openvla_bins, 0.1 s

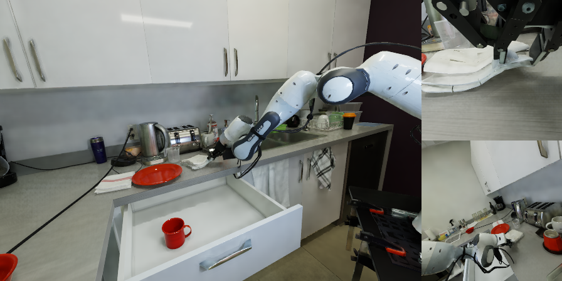R 4 104 996, -47 59 65, 80 -2 60, 35. Camera 380, -8 -97 -24

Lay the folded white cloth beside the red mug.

130 115 120 128 128 128 1
